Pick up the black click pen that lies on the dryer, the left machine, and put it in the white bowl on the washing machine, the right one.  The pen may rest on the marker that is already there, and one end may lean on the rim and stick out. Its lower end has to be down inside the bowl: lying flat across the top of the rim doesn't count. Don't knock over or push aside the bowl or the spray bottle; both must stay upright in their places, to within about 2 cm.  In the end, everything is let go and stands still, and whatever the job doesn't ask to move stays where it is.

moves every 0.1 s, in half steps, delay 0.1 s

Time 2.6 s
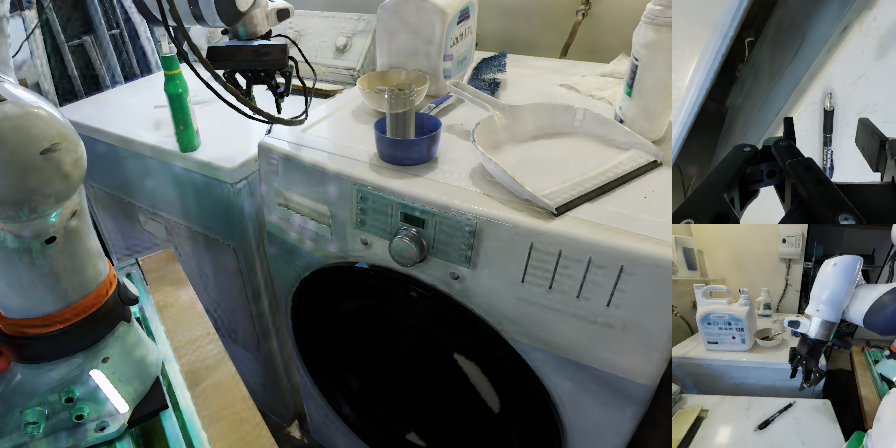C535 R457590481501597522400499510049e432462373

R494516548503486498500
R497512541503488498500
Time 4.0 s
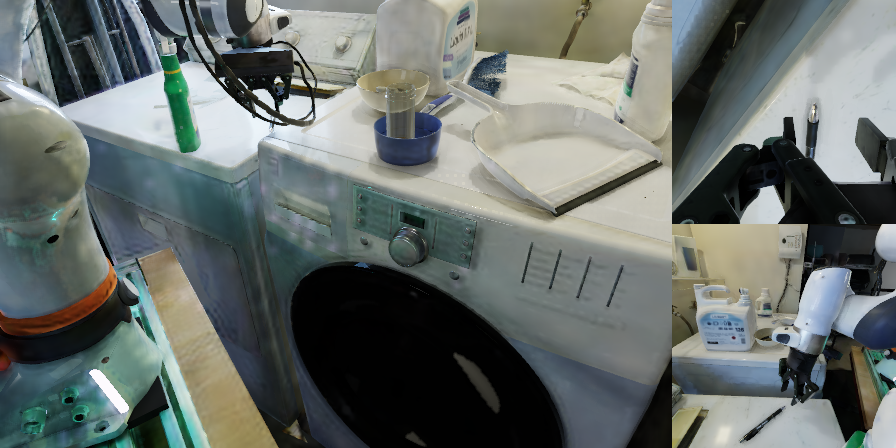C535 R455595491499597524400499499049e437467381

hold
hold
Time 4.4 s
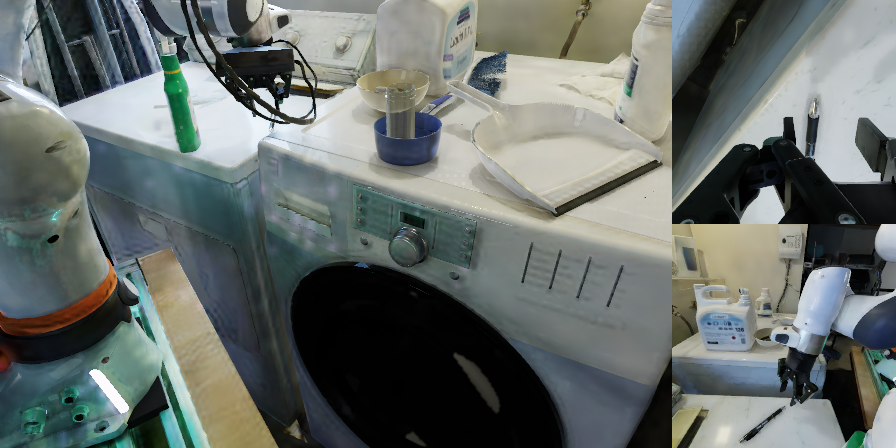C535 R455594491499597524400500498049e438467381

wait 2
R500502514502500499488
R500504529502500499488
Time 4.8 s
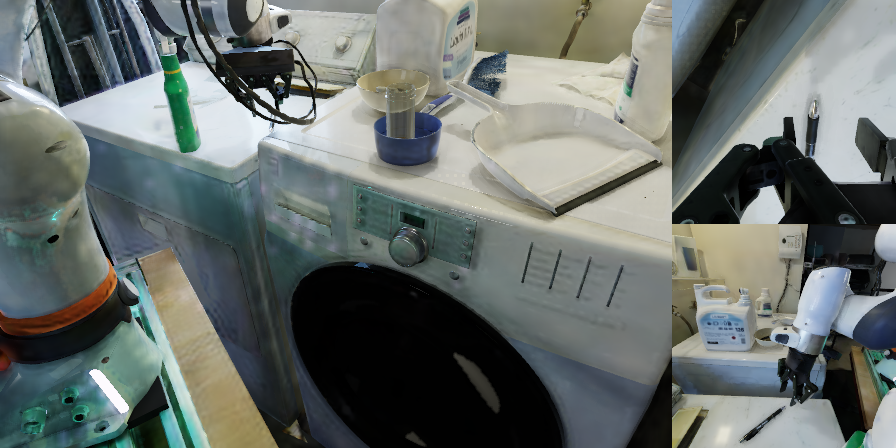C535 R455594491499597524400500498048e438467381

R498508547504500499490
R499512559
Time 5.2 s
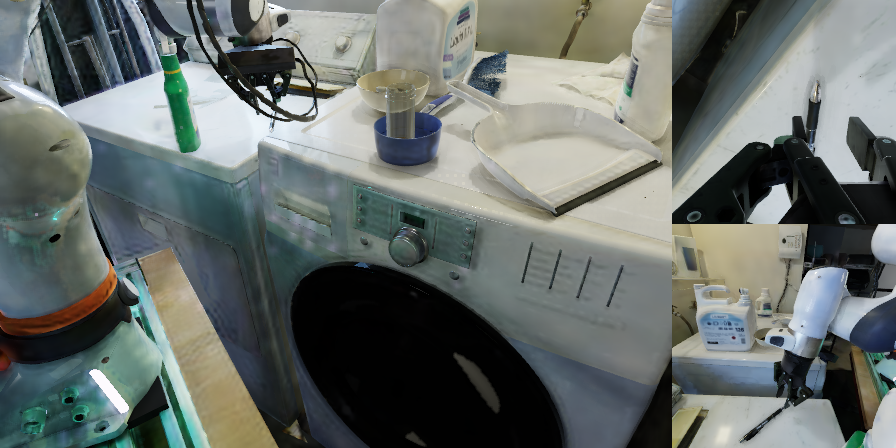C535 R455595497500597526400501496037e439469384

R499524566506504501500
R500530560506504501500
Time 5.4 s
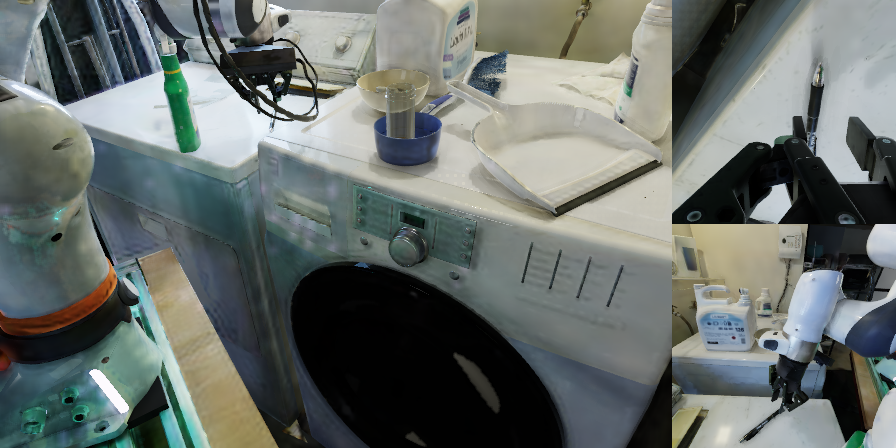C535 R454596501499596527400501496037e440471387

R502526545506504501500
R501530530504504502500
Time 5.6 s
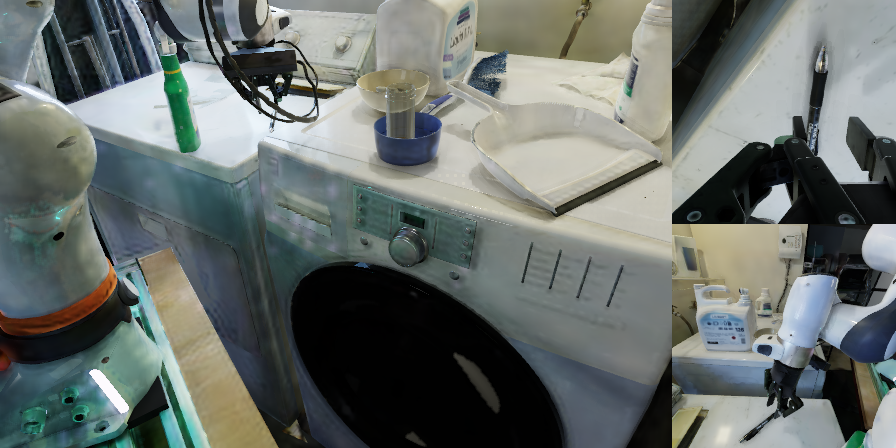C535 R454598505499596527400500495037e441474390

R504530519503506501500
R503528512503506501500
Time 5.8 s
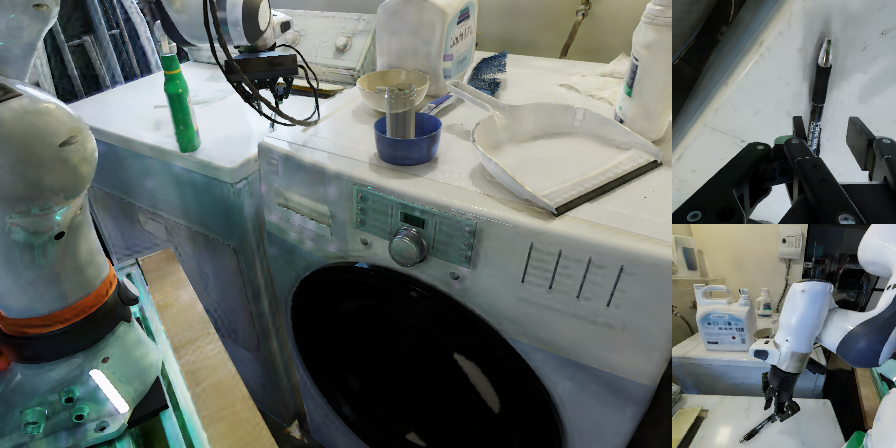C535 R454600507499596528400500495037e442476392

R502526511503506501500
R500522510
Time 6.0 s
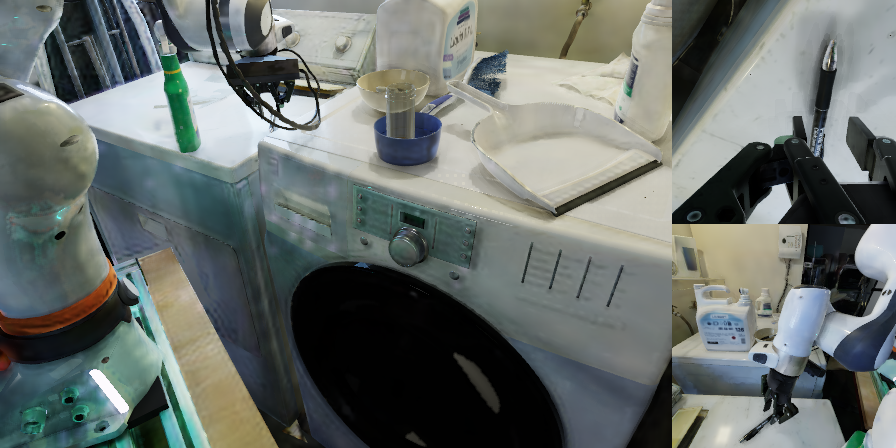C535 R454602507499596528400500496037e443477393

R501520509
R501514509
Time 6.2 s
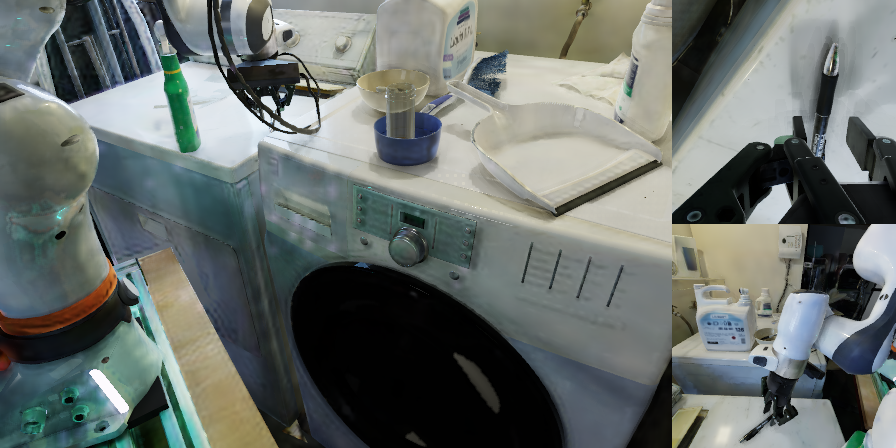C535 R454604507498596528400500496037e443478394

R501514509
R500514507
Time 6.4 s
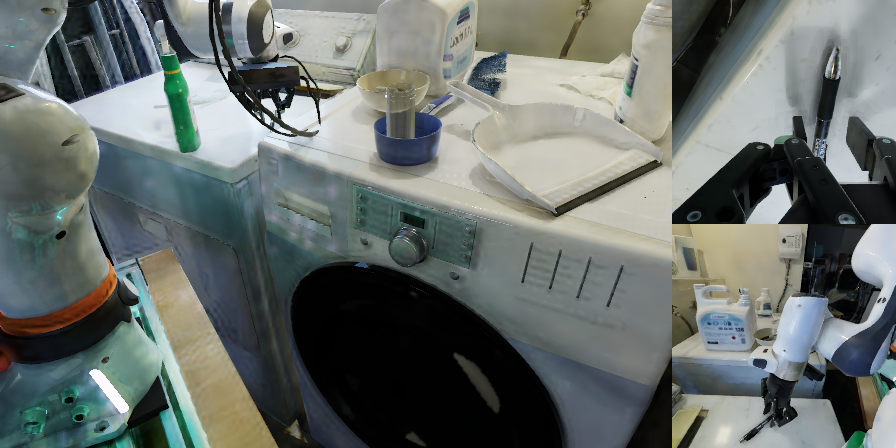C535 R454605507498596528400500496037e443478394

R502510506
R502506506
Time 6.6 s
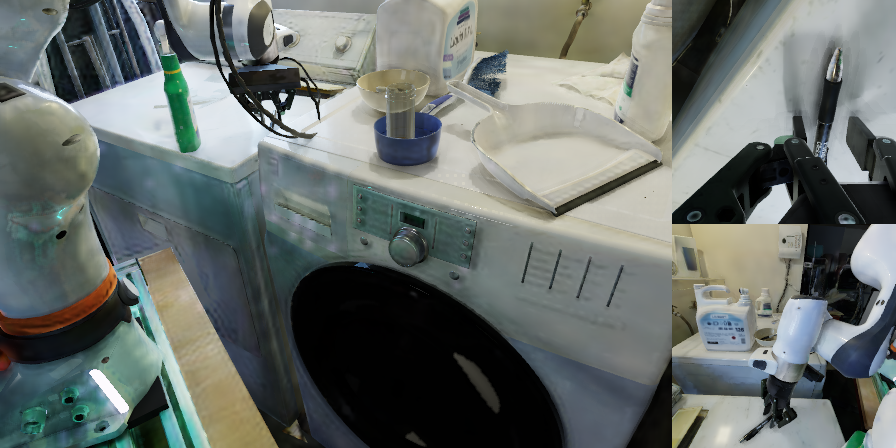C535 R454606507498596528400500496037e443479395

R501504504503504501463
R501504504503504501463
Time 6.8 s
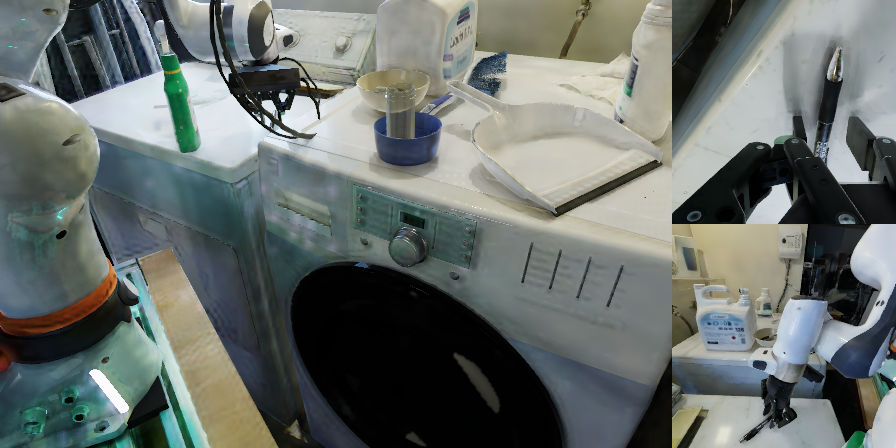C535 R454606508499596528400500496035e443479395

R501506504503504501467
R498506501502504499477
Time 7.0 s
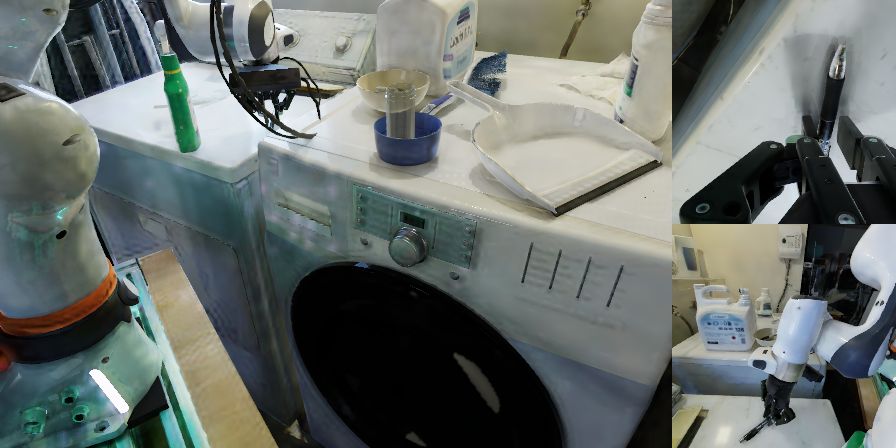C535 R455606508499596529400500496018e443479395

R496508501500502500486
R494506499500502500490
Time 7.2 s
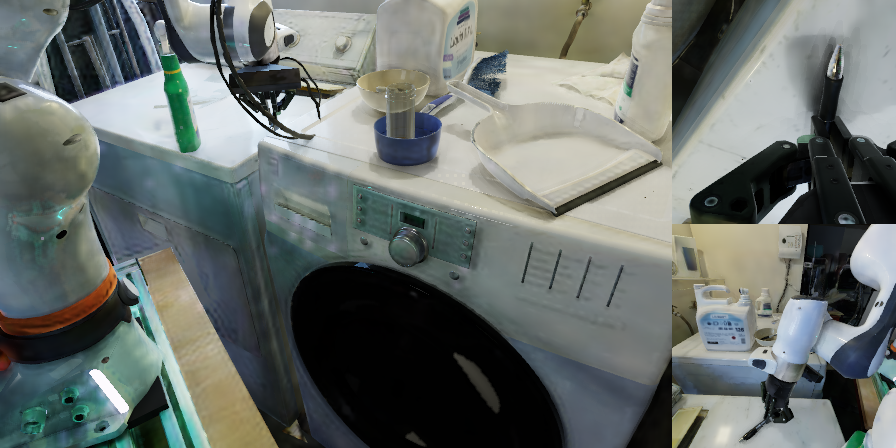C535 R455606508499596529400500497010e443479395

R496506498500500500490
R498506497500500500490
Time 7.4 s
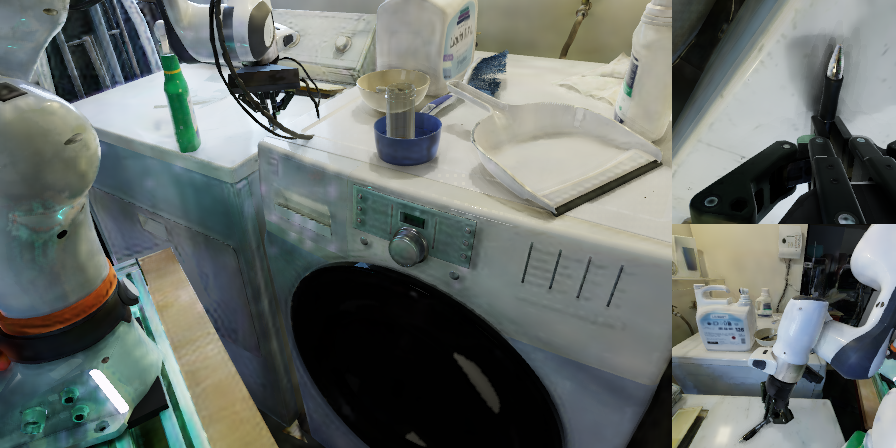C535 R455606509500596529400500497010e443479395

R498506497
R498506497
R498506497
R498506497
R498506497
R498506497
R498506497
R498506497
R498506497
R498506497
R498506497
R498506497
R506484491498502501490
R513462487
R526428475498506504490
R540392466496508505490
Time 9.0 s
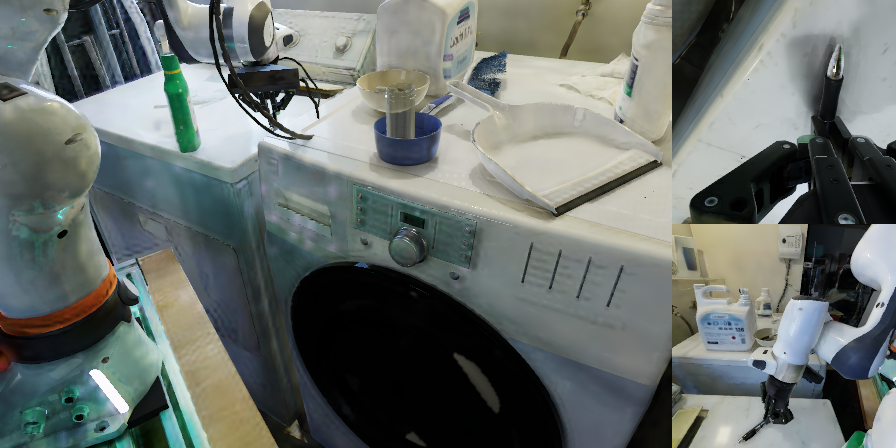C535 R455606509500596530400500498010e443479395

R549362452493512507490
R556346440491512508490
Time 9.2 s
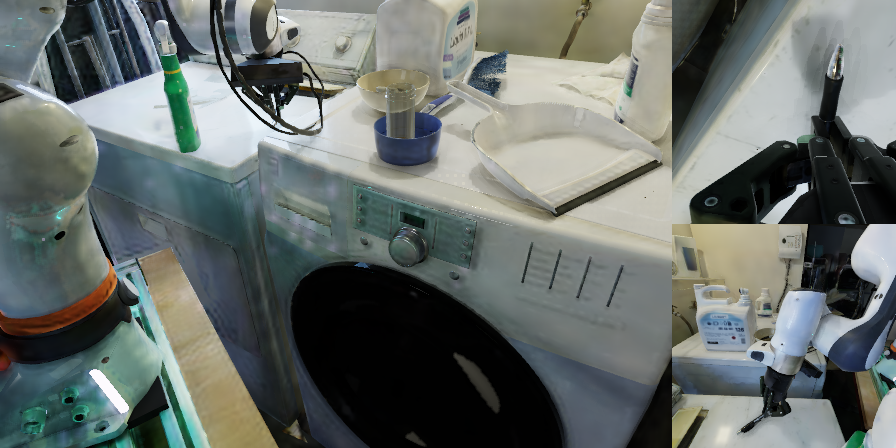C535 R459601508500596529400499502010e444477392

R558346429490514510490
R561354422489516512490
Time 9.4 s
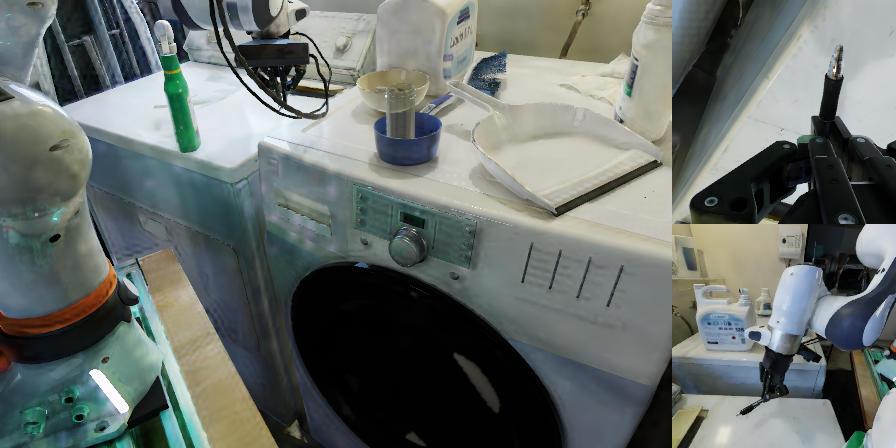C535 R464591505499596528400497506010e443472387

R563368415487520516490
R567380413486524519490
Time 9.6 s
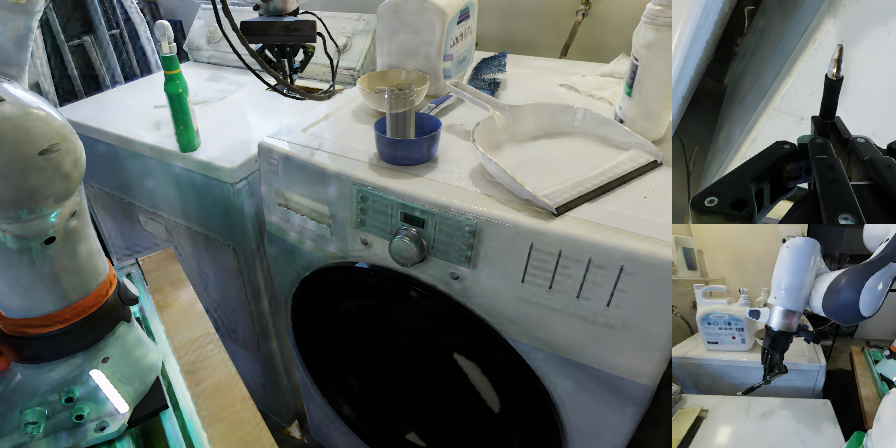C535 R470581501499597525401495512010e441468382

R564400420486524519490
R558418426488524518490
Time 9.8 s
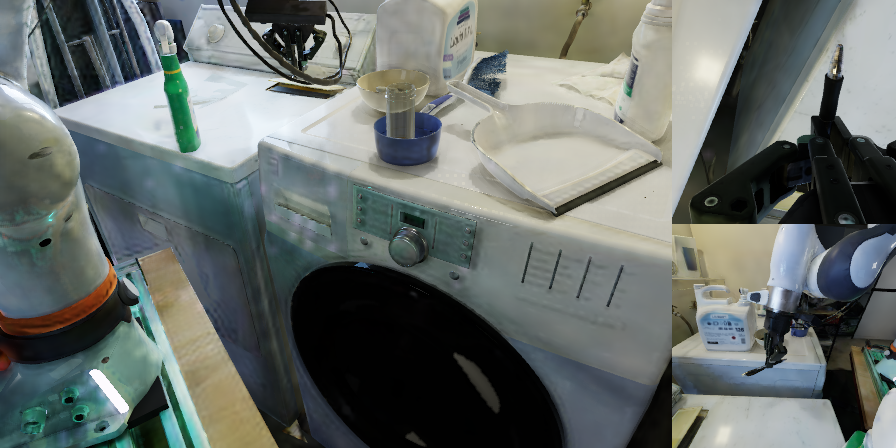C535 R476574495497597522402492520010e440466377

R551432433489522520490
R551442436489524520490
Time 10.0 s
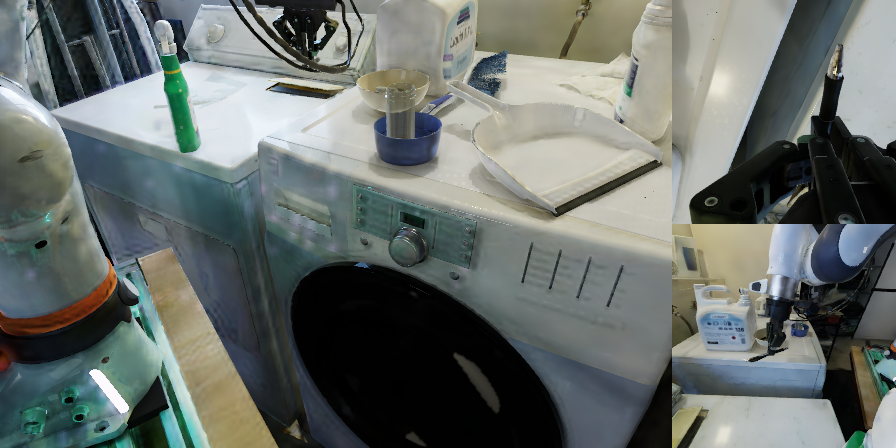C535 R482569490495598519404490527010e440464374

R552446435488526521490
R547450441489526520490
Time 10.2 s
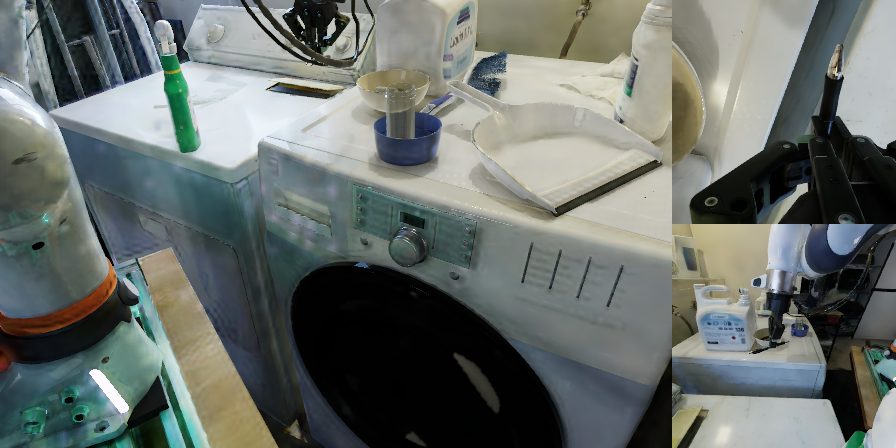C535 R487566486492598517406487533010e440464373

R550454442490528521490
R550458442489530522490
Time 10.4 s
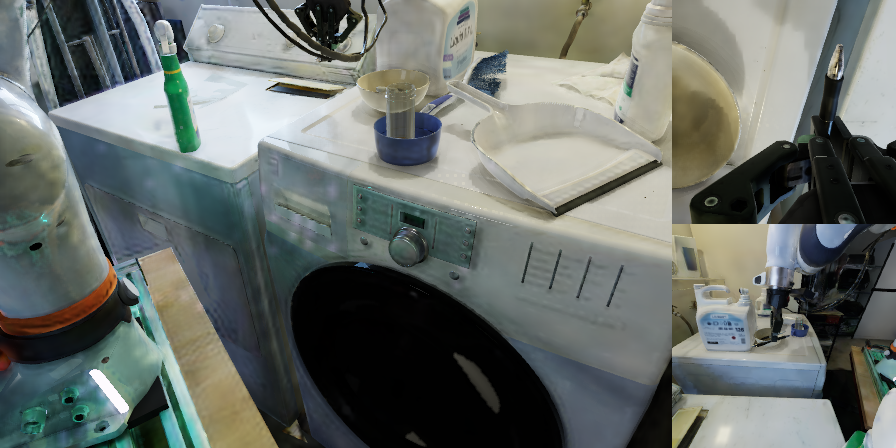C535 R492564481490598514410485540010e442464372

R543462449490526521490
R540468456492524520490
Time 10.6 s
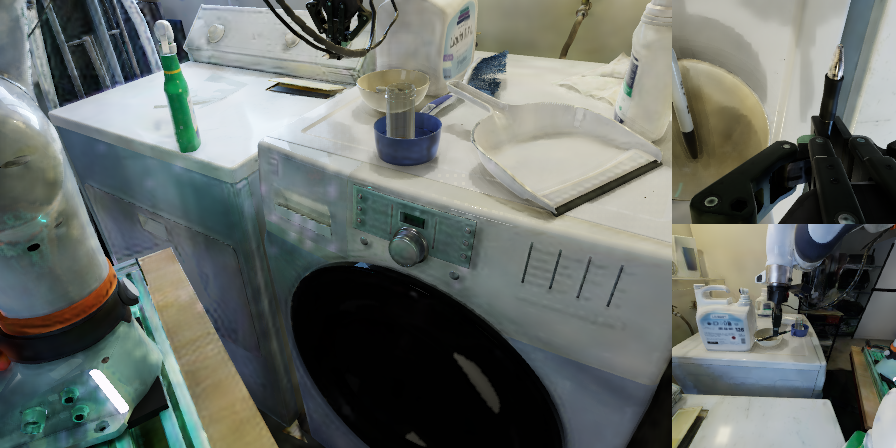C535 R497562476488599512414483548010e443464371

R534474465494522519490
R528480471494520519490
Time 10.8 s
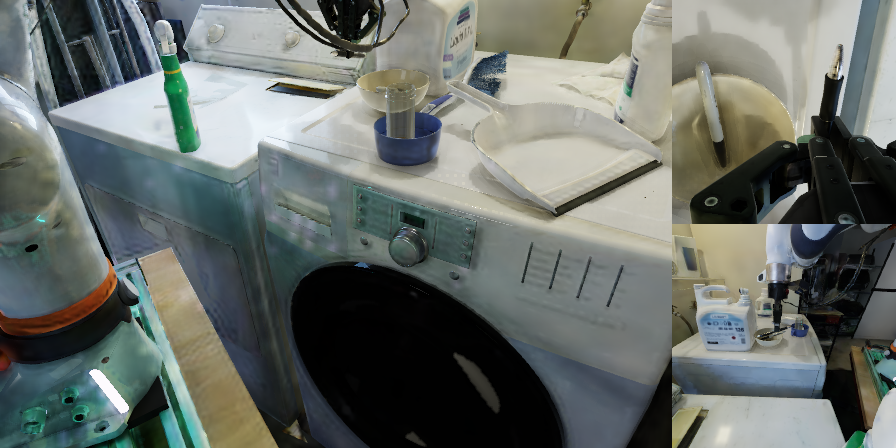C535 R502561472485598510417482554010e444464371

R520482476495516518490
R510482486499512516490
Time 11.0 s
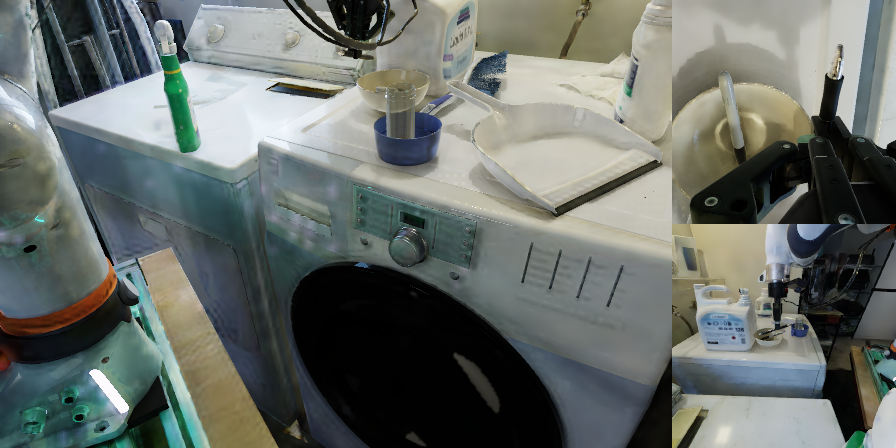C535 R505561470483598509421482558010e446465371

R505480489500510514490
R502480492499508513490
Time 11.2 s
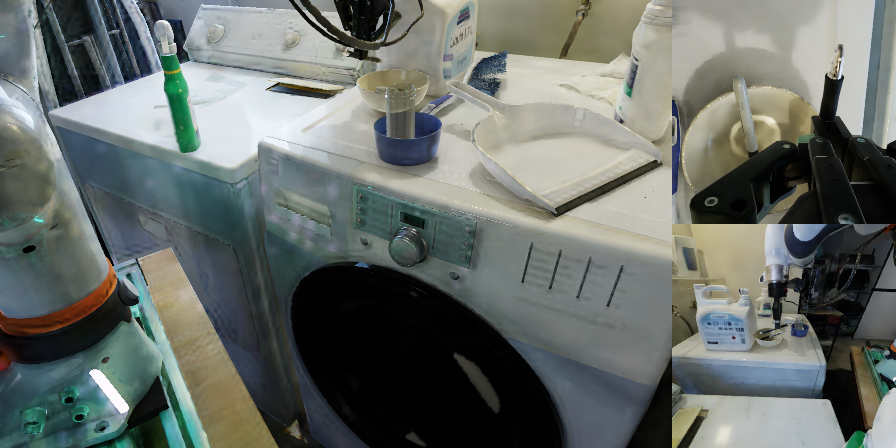C535 R507561468482598508423481561010e447465371

R502478492499508513490
R502478492501506512490
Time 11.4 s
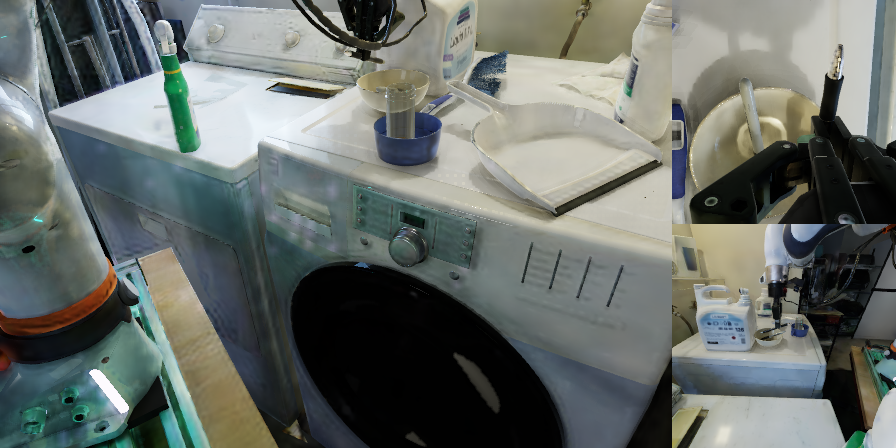C535 R508561467481598507425480563010e448466371

R503480491501506512490
R503480491501506512490
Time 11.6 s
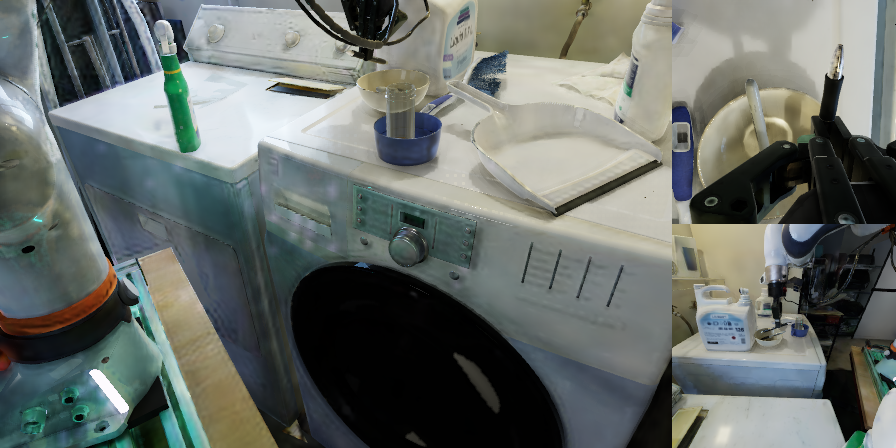C535 R509561466480598507426480565010e448466372

R500480493501506512490
R495480496502504511490
